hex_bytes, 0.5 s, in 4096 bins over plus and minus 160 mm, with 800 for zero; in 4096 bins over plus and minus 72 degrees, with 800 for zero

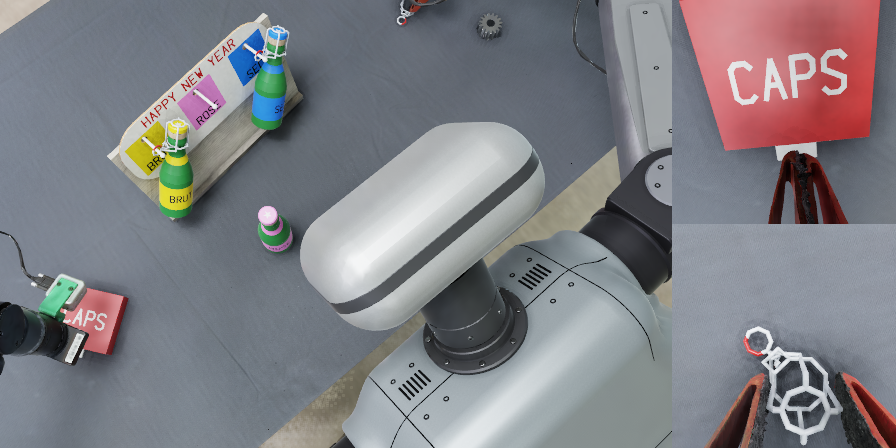R 141 1032 685, -32 94 -11, -32 0 95, 34. L -418 997 58, 0 100 0, 94 0 -35, 0. Camera 1064, 0 97 24, 100 0 0

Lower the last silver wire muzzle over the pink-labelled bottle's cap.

8577F67448018017FDFFF800800800800800800FFF
